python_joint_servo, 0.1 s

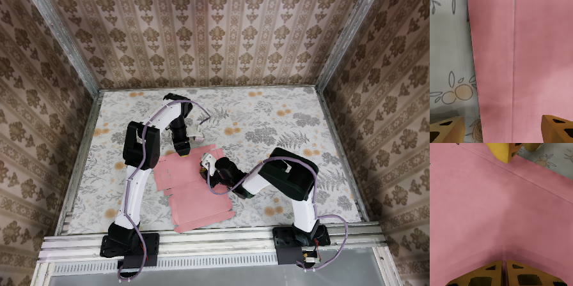R joints 51 114 37 44 0 0, 280 44 14, 53 66 -54, 78 -63 -1, 0. L joints -21 141 120 -84 10 56, 371 129 26, -32 -6 -95, -92 -23 33, 48. Camera -146 25 935, 52 -3 -86, -5 -100 1
right.servo_j([0.897, 1.986, 0.652, 0.772, 0.000, -0.003])
right.gripper.move(0.000)
left.servo_j([-0.375, 2.460, 2.088, -1.469, 0.178, 0.979])
left.gripper.move(0.048)

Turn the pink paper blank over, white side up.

right.servo_j([0.892, 1.997, 0.641, 0.712, 0.005, -0.003])
left.servo_j([-0.375, 2.486, 2.098, -1.477, 0.191, 1.001])
left.gripper.move(0.047)
